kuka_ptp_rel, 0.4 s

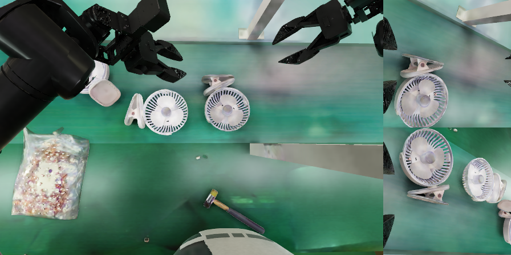R joints -63 -31 49 -49 -8 -5 96, 530 -171 199, -21 64 -74, 96 27 -5, 51. L joints -67 52 -66 -102 45 50 -49, 480 101 215, 4 -65 -76, -97 -22 14, 39. Camera 278 92 782, 7 -3 -100, 0 -100 3

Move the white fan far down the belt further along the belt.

R: PTP_REL {A1 0.02, A2 -0.06, A3 0.04, A4 0.04, A5 -0.09, A6 -0.02, A7 -0.03}
R: GRIP(52.1)
L: PTP_REL {A1 2.91, A2 -3.23, A3 2.20, A4 3.35, A5 -5.61, A6 -3.49, A7 -2.89}
L: GRIP(37.7)
